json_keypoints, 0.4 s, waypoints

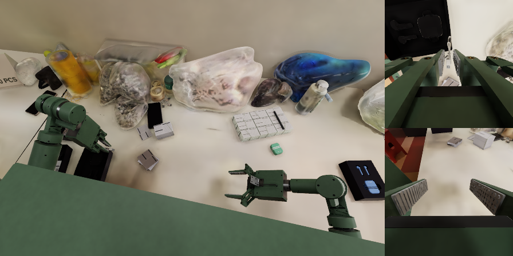R 337 -86 86, 4 77 -64, 100 -5 0, 85. L 386 463 87, 10 -4 -99, 100 2 9, 18. Base. Head 12 58. Camera 116 12 828, 52 11 -85, 20 -98 0
{"right": {"points": [332.3, -178.2, 162.8, 284.7, -83.6, 85.9, 389.1, -89.0, 85.6]}, "left": {"points": [374.3, 467.6, 206.5, 404.8, 463.3, 88.9, 366.7, 462.6, 85.3]}, "base": [0.0, 0.0, 0.000], "head": [0.211, 1.014]}

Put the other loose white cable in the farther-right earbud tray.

{"right": {"points": [332.7, -178.2, 162.8, 284.9, -83.7, 85.9, 389.3, -89.0, 85.6]}, "left": {"points": [293.1, 506.6, 202.6, 305.2, 508.1, 82.6, 281.7, 504.6, 82.5]}, "base": [0.0, 0.0, 0.002], "head": [0.210, 1.013]}
